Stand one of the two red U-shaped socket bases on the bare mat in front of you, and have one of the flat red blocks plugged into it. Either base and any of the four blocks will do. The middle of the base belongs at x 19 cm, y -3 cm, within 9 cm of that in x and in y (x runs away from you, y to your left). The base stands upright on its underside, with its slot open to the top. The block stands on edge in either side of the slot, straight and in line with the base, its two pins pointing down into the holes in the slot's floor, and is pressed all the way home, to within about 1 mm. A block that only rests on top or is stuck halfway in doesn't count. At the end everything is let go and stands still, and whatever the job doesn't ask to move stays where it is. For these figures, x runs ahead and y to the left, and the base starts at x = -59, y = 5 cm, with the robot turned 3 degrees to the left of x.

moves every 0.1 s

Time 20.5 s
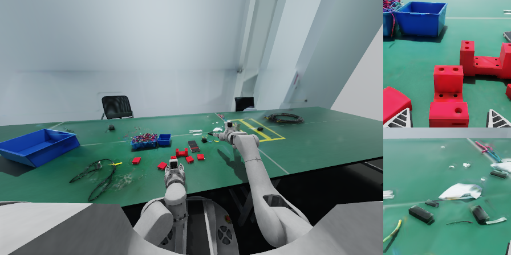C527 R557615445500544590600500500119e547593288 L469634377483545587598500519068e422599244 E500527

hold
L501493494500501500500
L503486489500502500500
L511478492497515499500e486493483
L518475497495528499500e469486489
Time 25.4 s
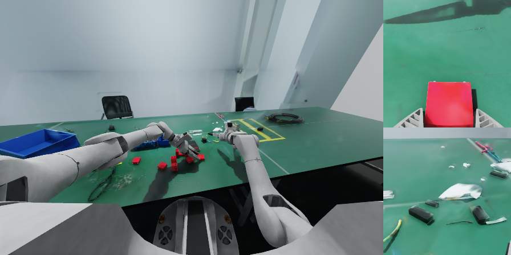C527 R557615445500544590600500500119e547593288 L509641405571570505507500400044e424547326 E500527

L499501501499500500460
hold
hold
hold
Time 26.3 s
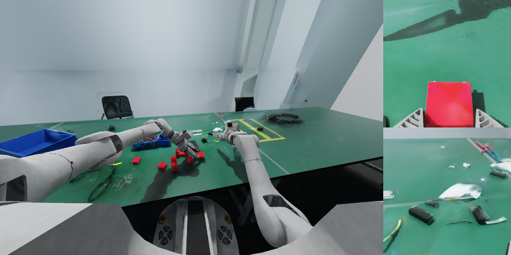C527 R557615445500544590600500500119e547593288 L508635405571571505498509400044e420546325 E500527

L483463495528526502490
L481470494531529503490
L480478493531530503490e484484496
L481480493531530503490
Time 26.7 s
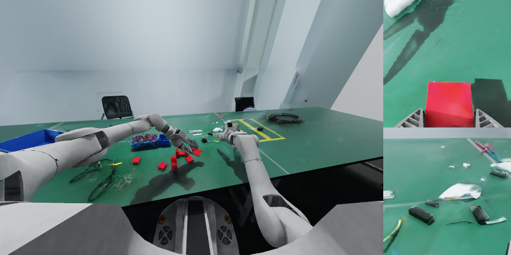C527 R557615445500544590600500500119e547593288 L501623401570571506454551427044e411540322 E500527

L479481495532529503490
L480484493532530503490
L479487492531530503490
L480486491530530503490
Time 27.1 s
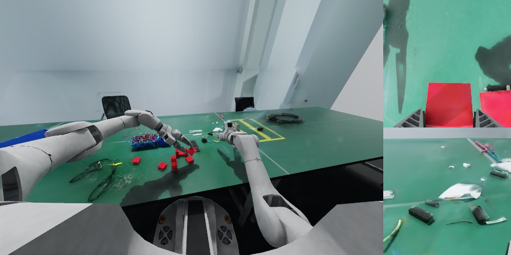C527 R557615445500544590600500500119e547593288 L493617400569572510431570482044e407535321 E500527

L480488488529530503490
L478489487531532504490
L473492483535536506490e466486477
L466491481540540507490e459479469
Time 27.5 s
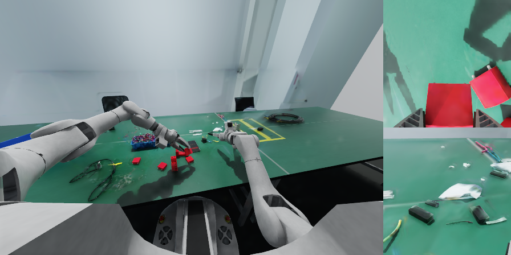C527 R557615445500544590600500500119e547593288 L488616397569571512429566524044e401533317 E500527

L459488480545545508490e454476462
L455484476548550509490e452476455
L453487467549553510490e453479451
L453492460547553511490e457483449
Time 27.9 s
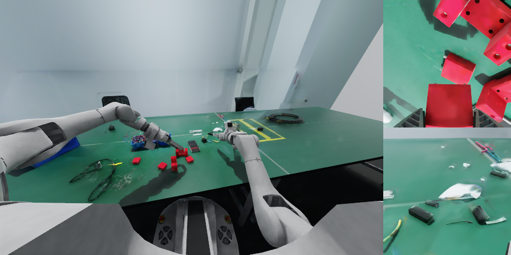C527 R557615445500544590600500500119e547593288 L475613396569571517445535576044e390528307 E500527

L459500460538545510490e467490456
L467507468529534507490e478495467
L481511485515517503490
L492510498507506500490
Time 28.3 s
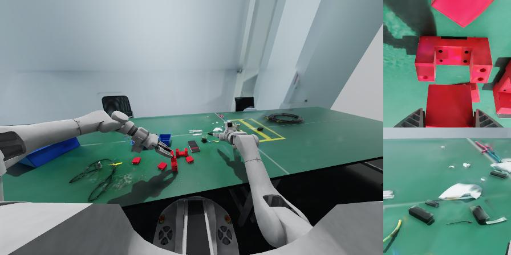C527 R557615445500544590600500500119e547593288 L464616386569571514479501598044e382526296 E500527

L497506501
L498503501
L499500502
L499500502
L500500503
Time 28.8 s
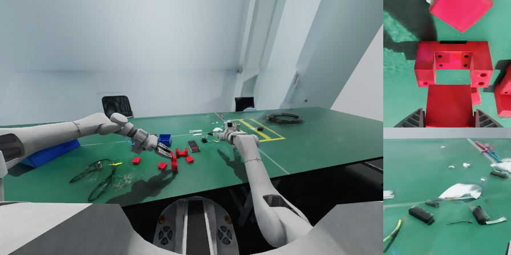C527 R557615445500544590600500500119e547593288 L464617385569571514480500598044e382527296 E500527

L500499502
hold
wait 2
L500501502499499503490
L500503503499498506490
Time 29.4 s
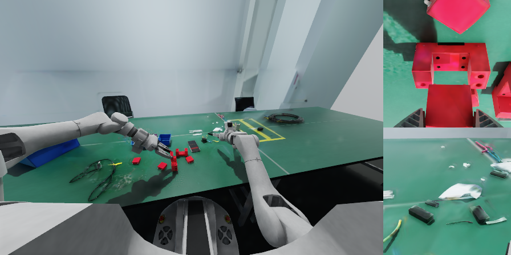C527 R557615445500544590600500500119e547593288 L464618386567573515479500598044e382527296 E500527

L500505502499498504490
L500506500
L500506500
L500506500
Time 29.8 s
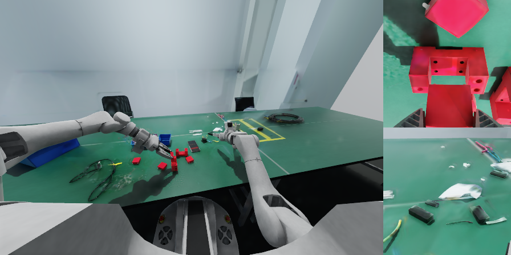C527 R557615445500544590600500500119e547593288 L464619387566574515478500598044e383526297 E500527

L500507499
L500507499e501496503
L499507500e502495504
L499502503
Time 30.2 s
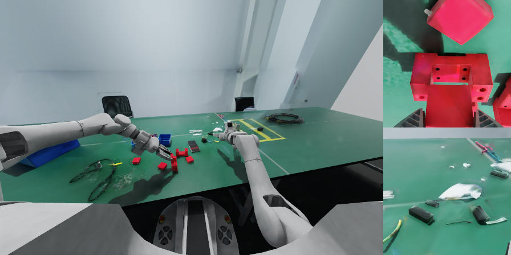C527 R557615445500544590600500500119e547593288 L464622386566574515478500598044e383526298 E500527

L500500500
L500500500
hold
hold
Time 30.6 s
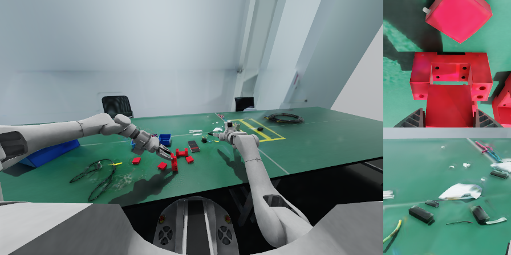C527 R557615445500544590600500500119e547593288 L464622386566574515478499598044e383526298 E500527

hold
L499499500
L500498500
L499497501
L499497501
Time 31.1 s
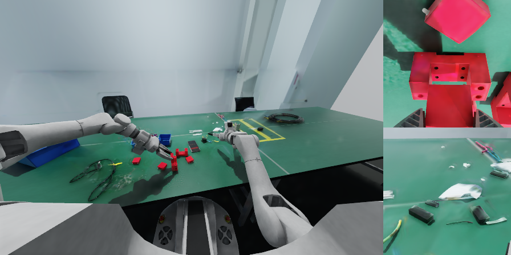C527 R557615445500544590600500500119e547593288 L464621387565574515478499598044e383525298 E500527

L499499501
L500501500
L501504500
L501506499e503497506
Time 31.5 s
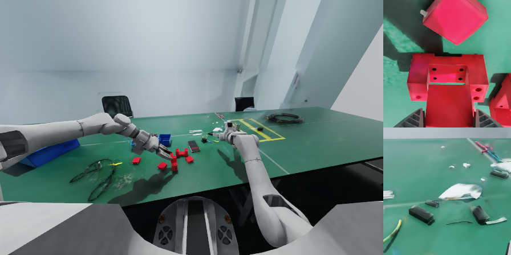C527 R557615445500544590600500500119e547593288 L463621387565574516478499597044e383525298 E500527

L501505499e503495505
L500500500 B500500500
L500500500500500500490 B500500500
L501503498
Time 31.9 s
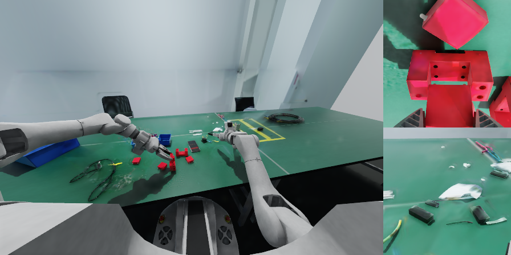C527 R557615445500544590600500500119e547593288 L463623387565575515478500597044e384524299 E500527

L501505496
L502500498
L502500499
L499501498
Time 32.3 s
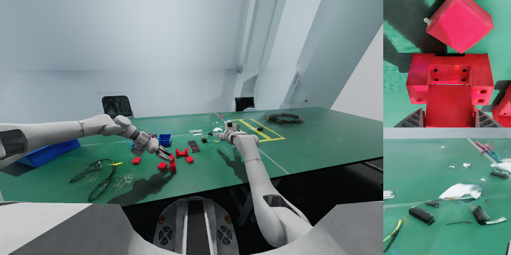C527 R557615445500544590600500500119e547593288 L463624386565575515478500597044e383524299 E500527

L496501498501499499490
L494502498
L495502498500499498490
L497504499
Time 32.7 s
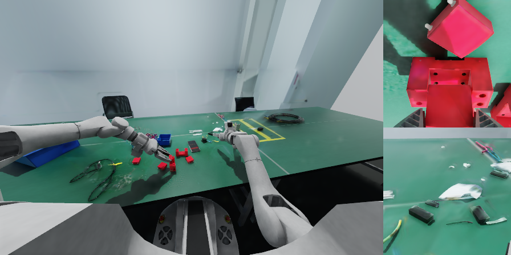C527 R557615445500544590600500500119e547593288 L461625385566573516476500597044e383525297 E500527

L498507499
L500507499
L501506500
L500507500
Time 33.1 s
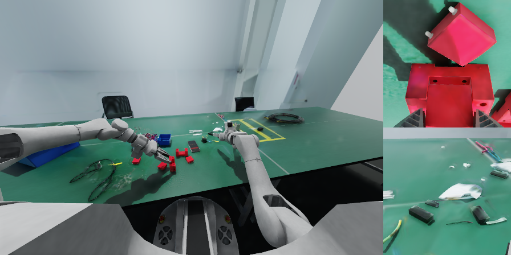C527 R557615445500544590600500500119e547593288 L461627385566573516476500597044e383526298 E500527

L500506500
L500506500e502496504
L500505500e502495504
L500500500
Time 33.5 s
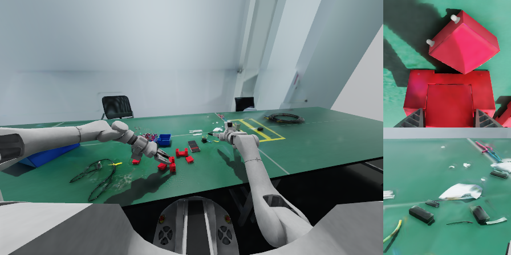C527 R557615445500544590600500500119e547593288 L461629385566573516476501597044e383526298 E500527

L500500500
L499504497
hold
hold
L499503500
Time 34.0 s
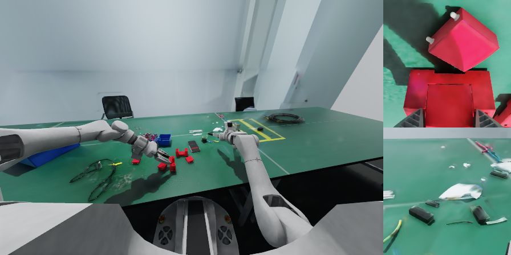C527 R557615445500544590600500500119e547593288 L461628385567573516476500597044e383526298 E500527

L499504500
L500503500500500500526
L500501500500500500526
L500501500500500500524
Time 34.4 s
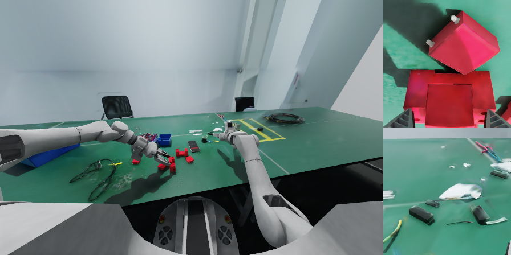C527 R557615445500544590600500500119e547593288 L461629385566573516476501597064e383526298 E500527

L500501501500500500505
hold
hold
hold
L495492499
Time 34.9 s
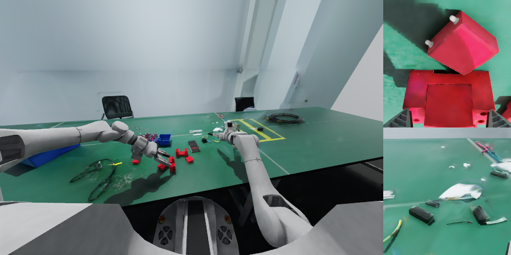C527 R557615445500544590600500500119e547593288 L460629385566573516476501597068e383526298 E500527

L491484497
L483470497
L476461496
L480467498
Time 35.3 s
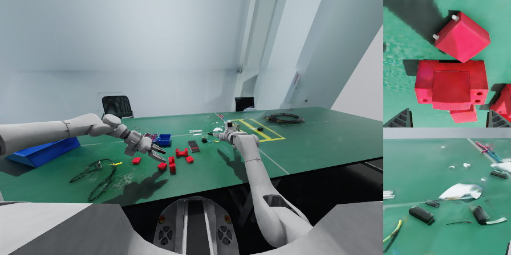C527 R557615445500544590600500500119e547593288 L454618383566573516477500597068e380522293 E500527

L487477499
L494488499
L498495500
L500498500
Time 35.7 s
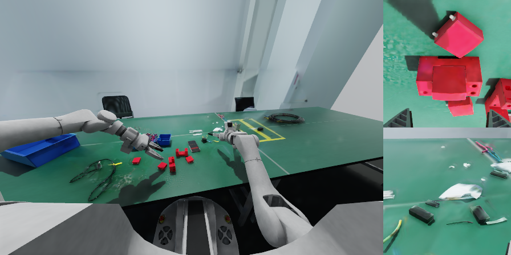C527 R557615445500544590600500500119e547593288 L451614383566573516476500597068e379520291 E500527

L500498500
L500498500
L500498500
hold
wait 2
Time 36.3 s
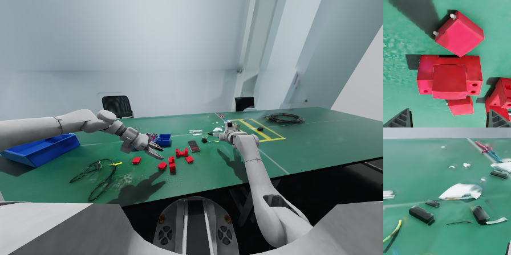C527 R557615445500544590600500500119e547593288 L451614383566573516476500597068e379520291 E500527

hold
hold
hold
hold
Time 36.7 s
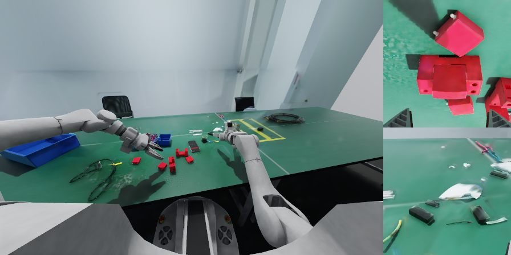C527 R557615445500544590600500500119e547593288 L451614383566573516476500597068e379520291 E500527

hold
hold
hold
hold
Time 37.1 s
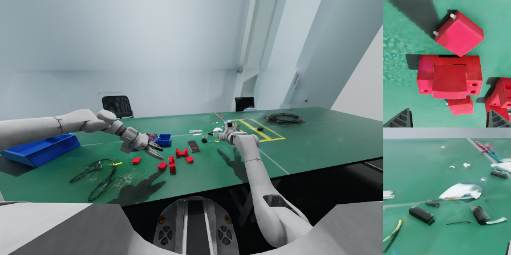C527 R557615445500544590600500500119e547593288 L451614383566573516476500597068e379520291 E500527

hold
hold
hold
